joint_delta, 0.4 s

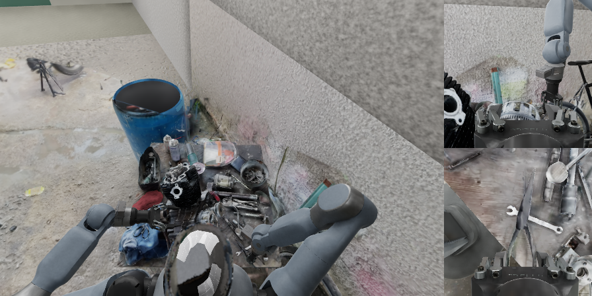R joints -108 -59 44 138 117 -25 19, 230 -199 57, 0 1 -100, 81 -59 -1, 49. L joints 125 -21 -90 -127 -65 8 60, 290 148 320, 21 -94 -27, -98 -22 -1, 72. Camera -77 -37 1197, 66 3 -75, 9 -100 3

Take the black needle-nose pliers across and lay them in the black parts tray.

R762517432554414439297457 L447713456467456618434490
